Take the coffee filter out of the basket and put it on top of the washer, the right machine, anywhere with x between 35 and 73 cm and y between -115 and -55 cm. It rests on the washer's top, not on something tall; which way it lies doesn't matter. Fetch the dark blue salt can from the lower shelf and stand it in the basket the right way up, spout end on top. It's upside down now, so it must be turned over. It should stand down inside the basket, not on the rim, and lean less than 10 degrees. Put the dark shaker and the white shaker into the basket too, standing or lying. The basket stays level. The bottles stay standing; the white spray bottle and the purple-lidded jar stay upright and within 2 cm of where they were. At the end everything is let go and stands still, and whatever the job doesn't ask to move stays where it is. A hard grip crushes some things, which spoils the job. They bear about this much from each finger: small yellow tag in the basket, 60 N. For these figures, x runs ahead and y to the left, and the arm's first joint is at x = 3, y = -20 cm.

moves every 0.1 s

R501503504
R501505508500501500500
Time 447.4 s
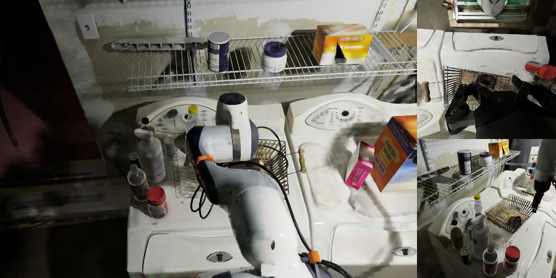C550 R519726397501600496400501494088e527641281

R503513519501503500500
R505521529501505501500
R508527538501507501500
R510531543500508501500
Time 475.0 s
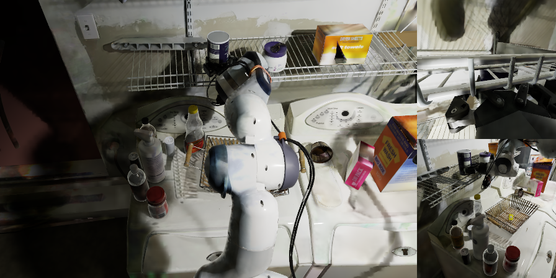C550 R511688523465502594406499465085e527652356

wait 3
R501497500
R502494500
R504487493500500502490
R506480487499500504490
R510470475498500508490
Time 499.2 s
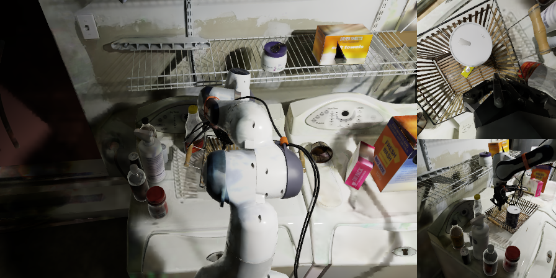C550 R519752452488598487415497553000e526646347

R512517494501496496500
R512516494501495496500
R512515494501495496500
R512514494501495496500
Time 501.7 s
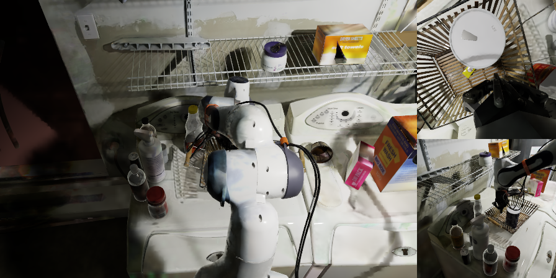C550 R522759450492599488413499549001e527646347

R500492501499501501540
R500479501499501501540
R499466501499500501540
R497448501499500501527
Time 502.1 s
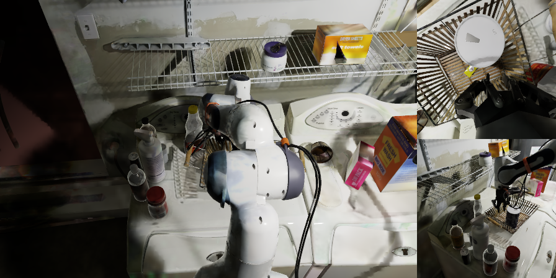C550 R523755449492599488413500549048e526645345

R496435502500501501514
R489433501500503502500
R481436501499505503500
R468451498498509505500
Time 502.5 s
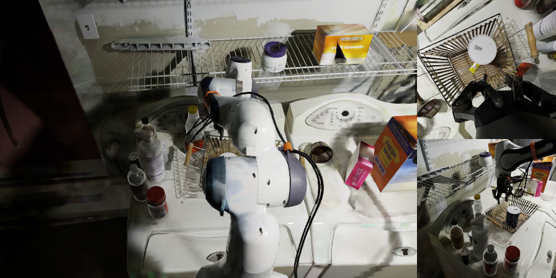C550 R522736449493599488413500550056e526643339

R456465498498512507500
R457479499498511508500
R453489497497512508500
R449494495497514509500
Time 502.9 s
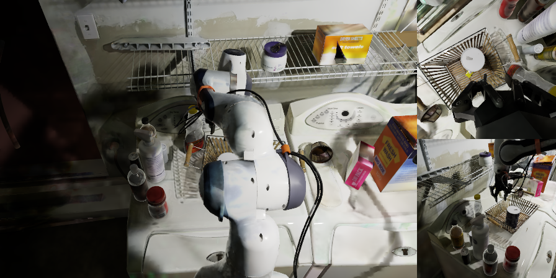C550 R512729447488599489418496557056e524642337

R445496492497516510500
R443498489497516510500
R443499487498516510500
R443500486498517510500
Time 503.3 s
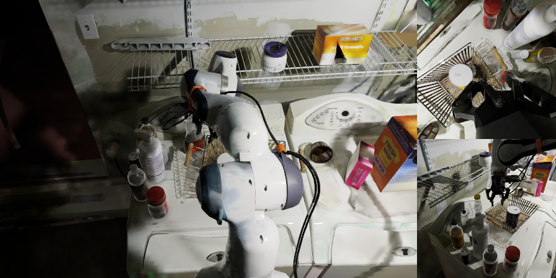C550 R499729445480597488425493566056e523641336

R443503489498518510500
R443506492498519510500
R449507495499517510500
R452511503498517510500
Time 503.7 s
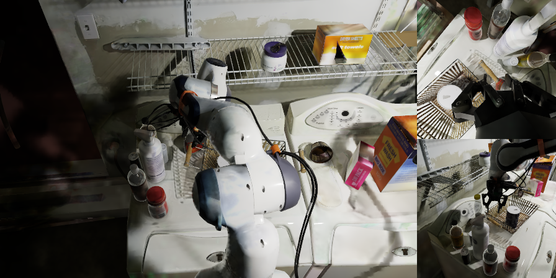C550 R483732443471595491438488577056e521640333

R454515510498518510500
R458515513498517510500
R460520521497517510500
R462523526497516510500
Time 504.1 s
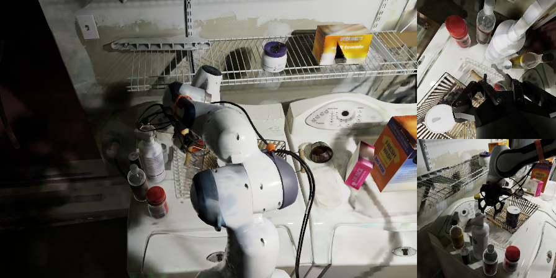C550 R475735444465594495448485584056e520641334

R465524529497514509500
R469522527497512508500
R472518525497510508500
R474512524497509508500
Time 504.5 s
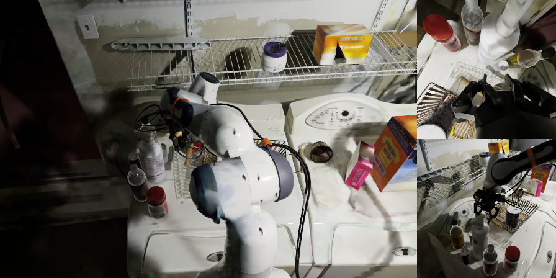C550 R469742449461592499457483589056e519643339

R475508523497509507500
R476506522497508507500
R477505521497507506500
R478505520497507506500
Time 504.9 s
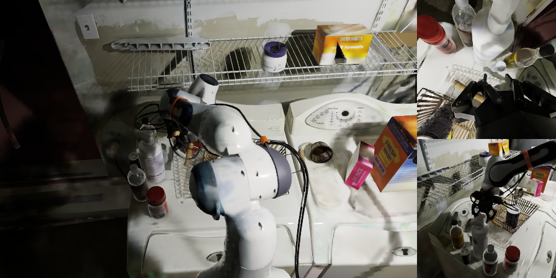C550 R467745452458591500462483591056e519644342

R478506520497506506500
R478506520498506506500
R479506519498506506500
R481504517498505506500
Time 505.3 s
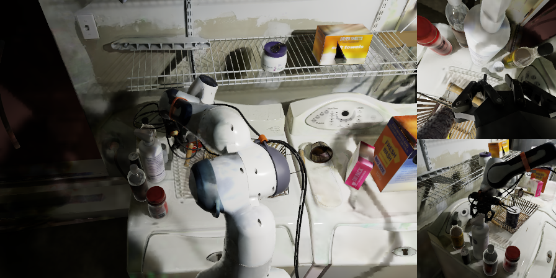C550 R465746454457590501465482592056e519645344

R482503515497505505500
R483501514497504505500
R484500513498504505500
R484501513498504505500
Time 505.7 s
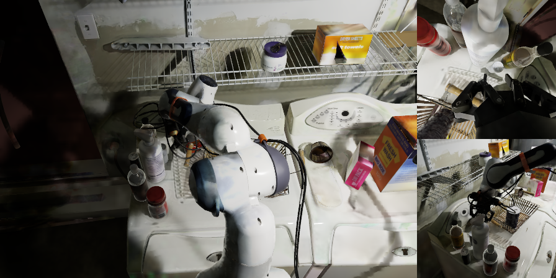C550 R465746454457590501465482592056e519645344

R484501512498504505500
R487501512498503503500
R492502510499502502500
R496501507
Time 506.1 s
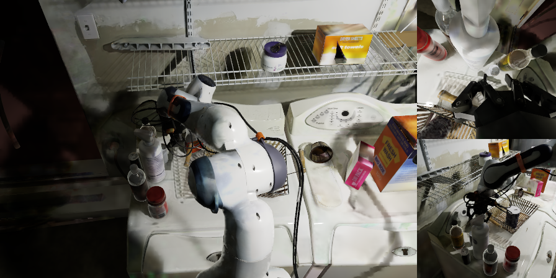C550 R461747456453589501468483593056e518647347

R500500503
R502498500
R502497497
R501497496
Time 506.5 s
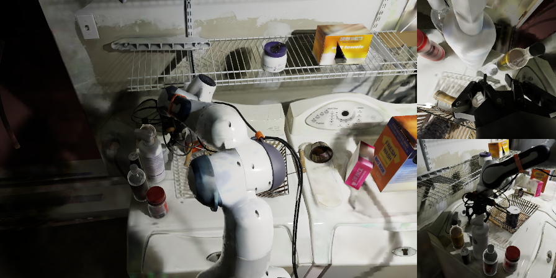C550 R461747458453588501469483594056e518647349

R501498496
R501498496
R502498496
R502498496
R502498496
R502498496
R502498496
R502499496
R502500495
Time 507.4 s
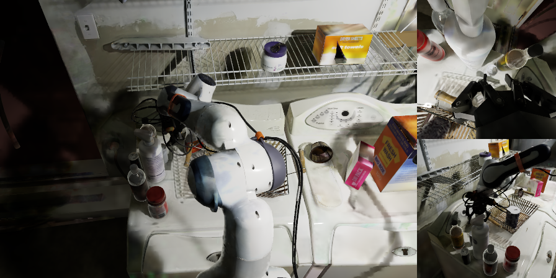C550 R461746458453588501469482593056e518647348

R502501496
R501501497
R501501498
hold
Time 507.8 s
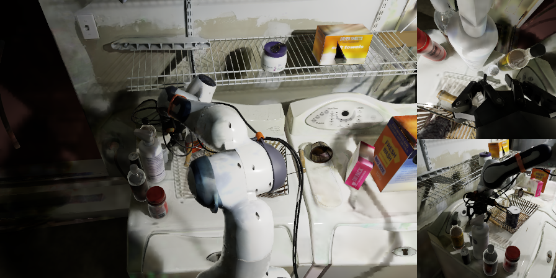C550 R461746457453588501469483594056e518647347

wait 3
R499503501
R498505501
R495512501
R492519502
R488526504
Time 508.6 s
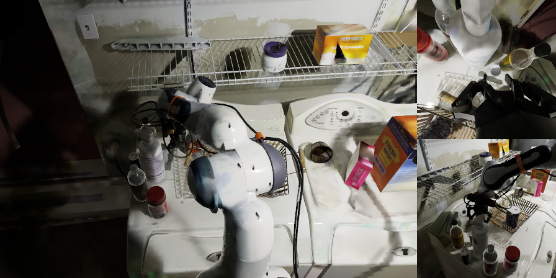C550 R461748456454589500469484594056e518647347

R485530506
R485529508
R485528510
R486525510
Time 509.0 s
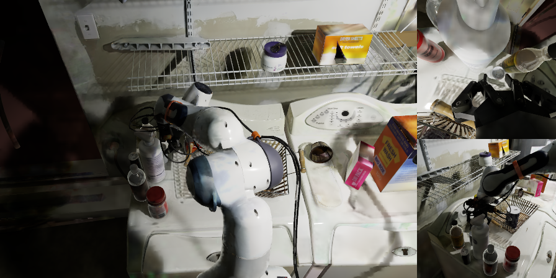C550 R458754455454589500469484594056e517648349

R487522511
R487519510
R489515510
R489515509
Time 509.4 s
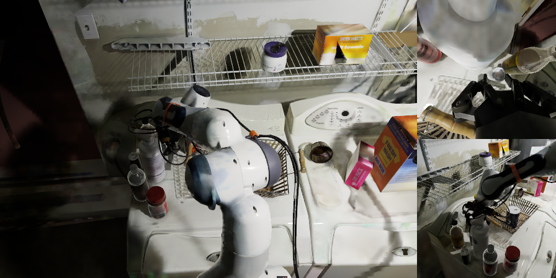C550 R457757455454589501470484594056e516649351

R489517508
R488519508
R489519508
R489517508
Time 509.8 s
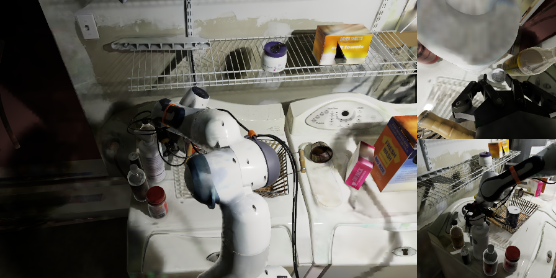C550 R456759455454589500470484594056e516649352

R491513509
R492510509
R492509509
R492509509
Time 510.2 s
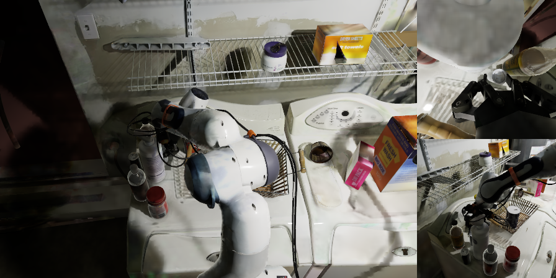C550 R455760455454589501470484594056e515650352

R493508508
R495506507
R497502507
R498499506
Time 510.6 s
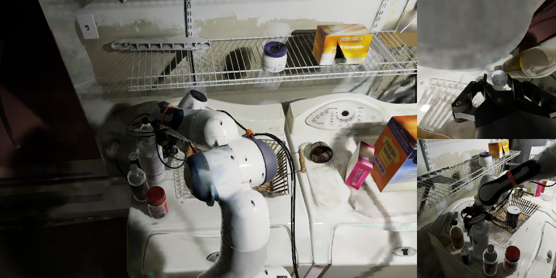C550 R454763457453589501469483593056e515651354

R499497504
R500497501
R501498499
R501499498
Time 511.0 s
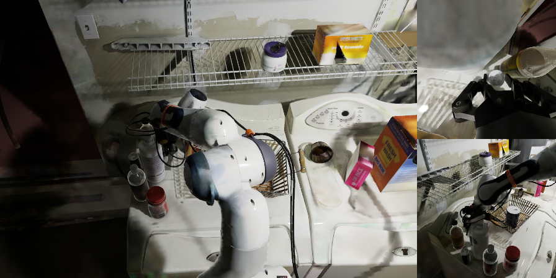C550 R453762458453588501469482593056e515652355

R501499497
R501499497
R501499497
R502499497
R502499498
R502499498
R501499498
hold
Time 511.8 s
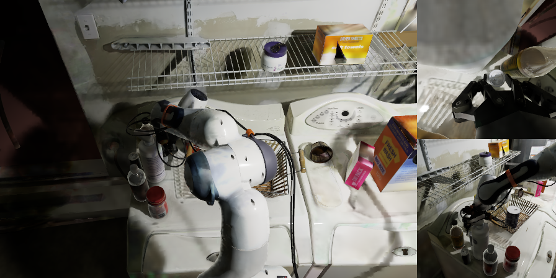C550 R454763458453588501469483593056e515652355

hold
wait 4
R501499499500501500460
R501499499500501500460
R501499499500501500460
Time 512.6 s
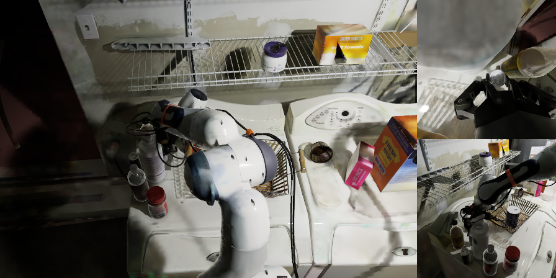C550 R453762458453588501469483593044e515652355

R501500499500501500460
R501501499500501499460
R501501499500501499460
R501501499500501499460
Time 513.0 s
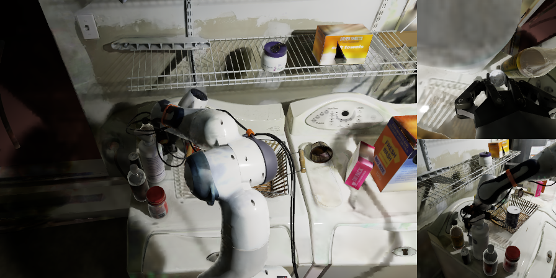C550 R454762457453588501469483594041e515652355

hold
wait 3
R502498500
R503495500
R506488500
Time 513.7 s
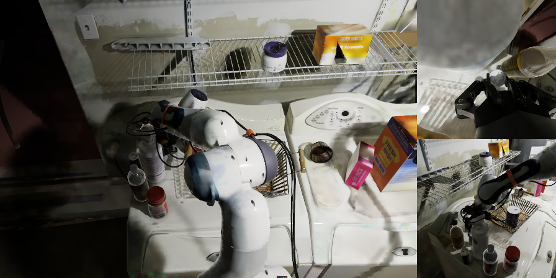C550 R454762457453588501470483594041e515651354

R510480501
R516469501
R520460500
R524454499
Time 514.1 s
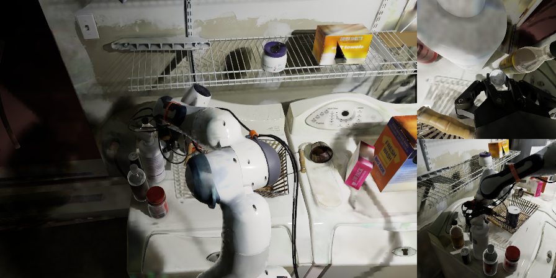C550 R457755457453588502471482594041e516649351

R525451499
R526449499499497499490
R527449499499496499490
R529445498499491498490
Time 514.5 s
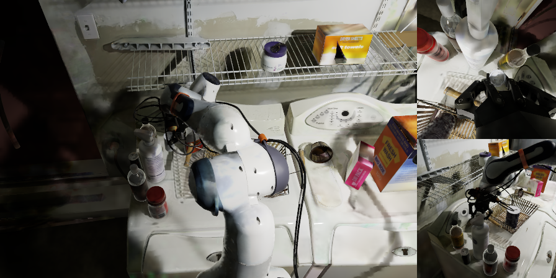C550 R464741456452588501470483594041e519645344

R532443499499487497490
R535438498499481496490
R538435498499477496490
R541434498499474495490
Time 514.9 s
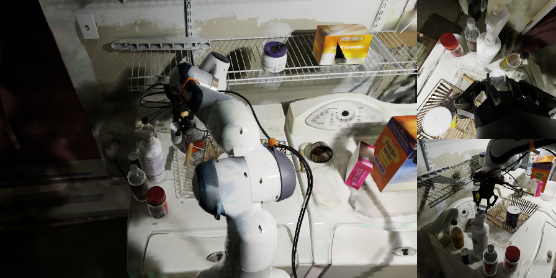C550 R473723452454588491456486589041e521643341

R543435499499473495490
R548447502499472495490
R552458507499472495490
R555480514498474496490
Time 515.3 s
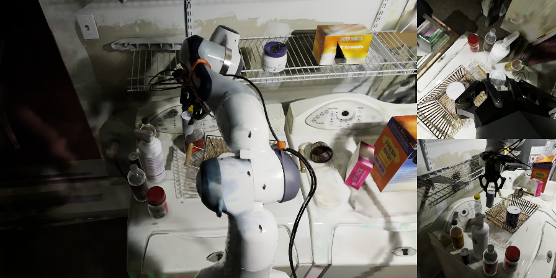C550 R485705446461590480435489575041e523644342

R556496520498476496490
R550507523497479497490
R549516522497480497490
R549520520497480497490
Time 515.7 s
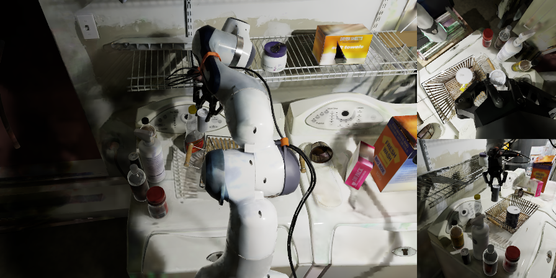C550 R499706448468590471421492561041e526648350

R551521518498480497490
R551523514498480497490
R551525511498480497490
R550526508498481497490
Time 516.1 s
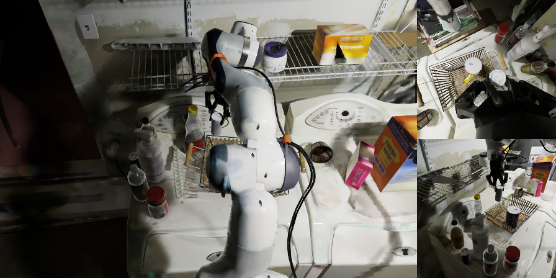C550 R512713449475590464412494547041e528652356

R547530506498481497490
R544533503498482497490
R541534502498483497490
R536539500498485497490
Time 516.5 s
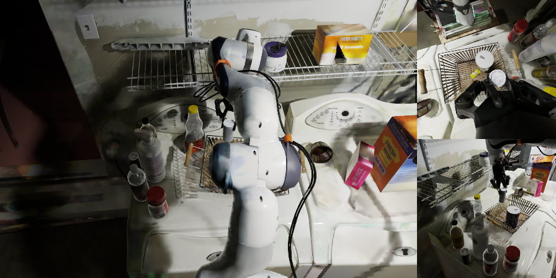C550 R523721448483590460406496533041e529654359

R532545501499487497490
R527543501499489497490
R522546501499491498490
R518548502499493498490
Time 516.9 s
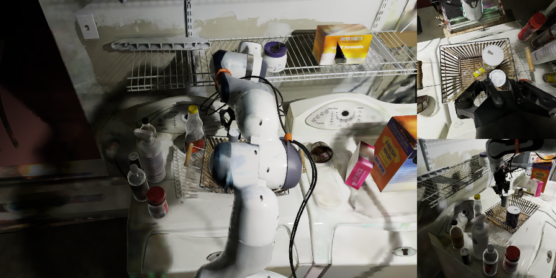C550 R528733447486590458403498526041e530655360

R516545503500494498490
R514547504500495498490
R513545504500495498490
R512542504500495498490
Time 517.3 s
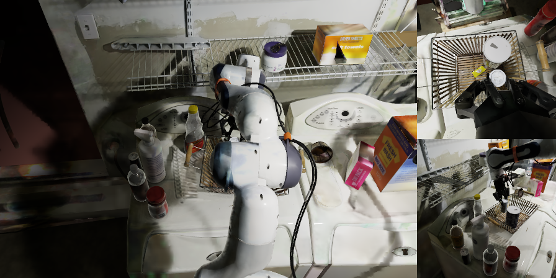C550 R528745447487590458403498524041e530656360

R512530505500496498490
R512526505500496498490
R512522506500496498490
R512521506500496498490
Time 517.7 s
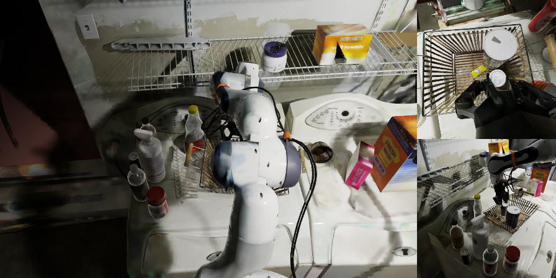C550 R529751447487590458403498525041e530657361

R511521506500496498490
R511519506500496498490
R511518506500496498490
R511517506500495498490
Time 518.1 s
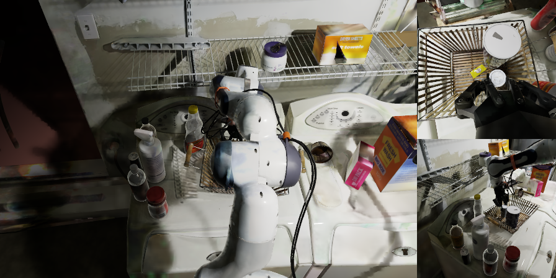C550 R528755446487590458403498525041e531657362

R511517507500495498490
R511515507500495498490
R511513507500496498490
R511512507500496498490
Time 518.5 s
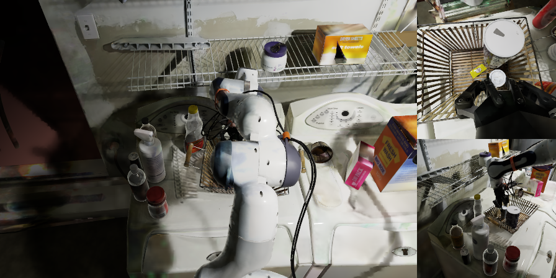C550 R529757447487590458403498524041e531658362

R511510507500496498490
R511509507500496498490
R511508506500496498490
R511508506500496498490
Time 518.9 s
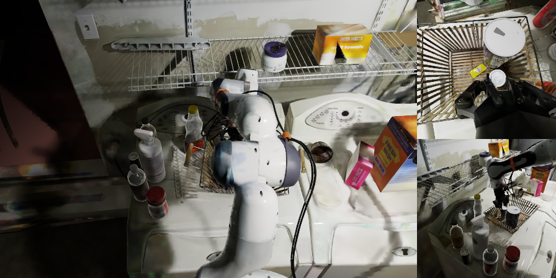C550 R529758447487590458403498524041e531658363

R511508506500496498490
R509507506499496499490
R506505506
R503501506
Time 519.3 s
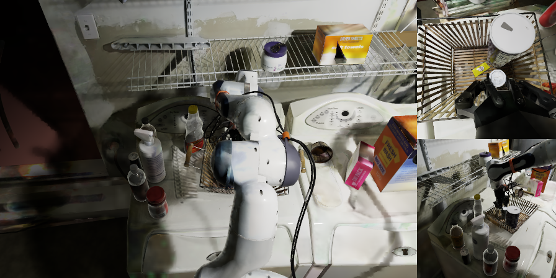C550 R531760447490590457402499521041e531659364

R501498506
R500497503
R499496500
R499497498
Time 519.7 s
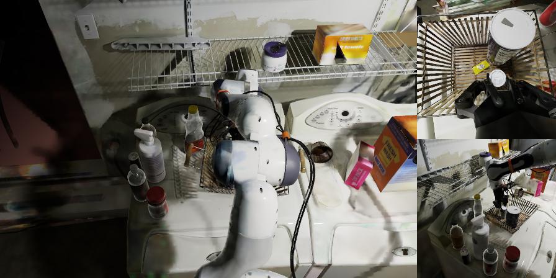C550 R532760449490590457402499521041e531660365

R499498498
R499500498
R499500499
hold
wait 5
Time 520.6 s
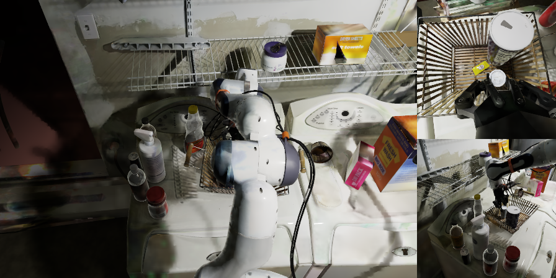C550 R531760448490589456402499520041e531660365

R500501499500501500523
R500501499501501500523
R500501499501501500523
R500501499501501500515
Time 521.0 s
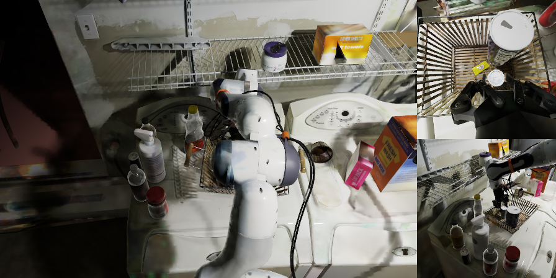C550 R531760448490589456402499520063e531660365

hold
hold
hold
hold
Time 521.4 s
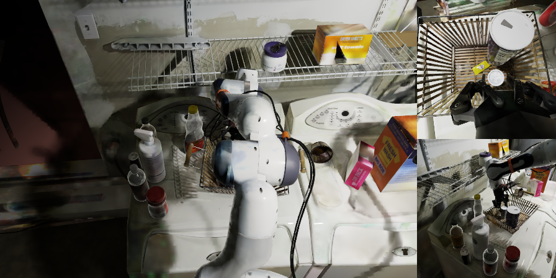C550 R532760449490590457402499520064e531660365

hold
R499499498
R499498498
R499497498
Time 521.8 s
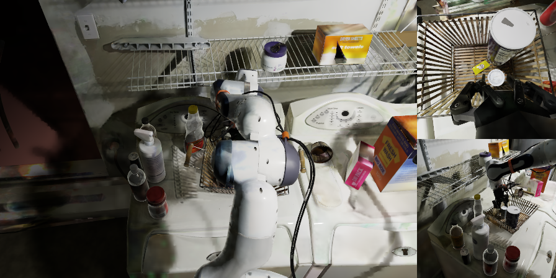C550 R532760449490590457402499521064e531660365

R499493498
R499490498
R499479498
R498470498
